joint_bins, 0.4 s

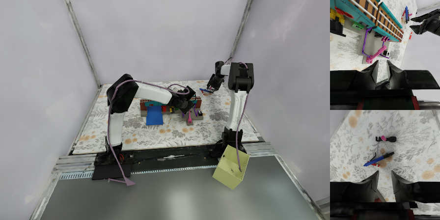R joints -9 121 93 -28 3 26, 509 -369 71, 56 -12 -82, -51 -83 -23, 39. L joints -66 108 75 -13 -26 -86, 252 -137 116, 67 -38 -64, 24 -70 67, 28. Camera -381 67 707, 73 -6 -69, -8 -100 0

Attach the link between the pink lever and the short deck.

137 166 173 124 163 121 116 131 118 89 183 138 112 85
